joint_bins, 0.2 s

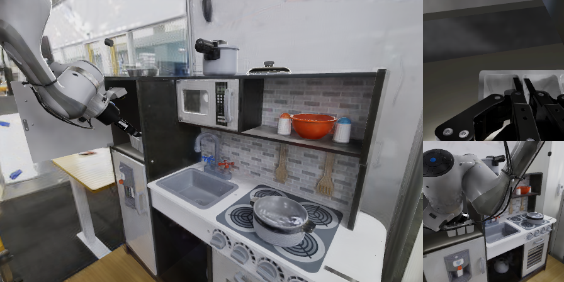R joints 10 25 17 -115 -90 148 -65, 648 254 147, 69 -17 -70, -25 -97 0, 8. Camera 193 -469 360, 76 59 -29, 61 -79 -1

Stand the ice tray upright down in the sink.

128 128 128 128 128 128 128 0
